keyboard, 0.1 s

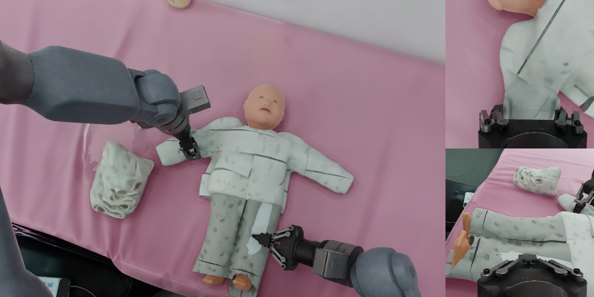R 72 873 135, -69 65 33, 22 -25 94, 0. L -74 920 375, 18 98 7, 33 1 -94, 71. Camera 934, 0 93 37, 100 0 0

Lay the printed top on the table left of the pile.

L> a1 r7 x40
